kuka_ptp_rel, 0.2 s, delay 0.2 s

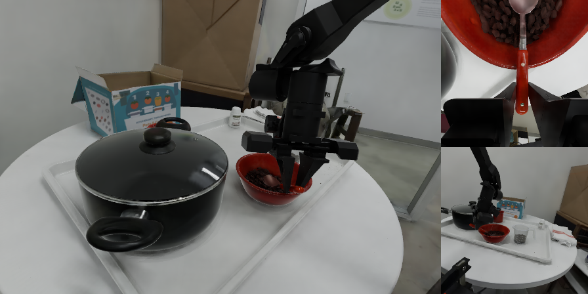R joints -2 129 84 -58 -11 39, 351 19 84, -20 20 -96, -67 -74 -1, 13. Camera 217 367 318, 60 -67 -45, -70 -70 11

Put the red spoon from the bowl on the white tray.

PTP_REL {A1 0.94, A2 -7.40, A3 -4.63, A4 2.19, A5 3.52, A6 3.73}
GRIP(0.0)
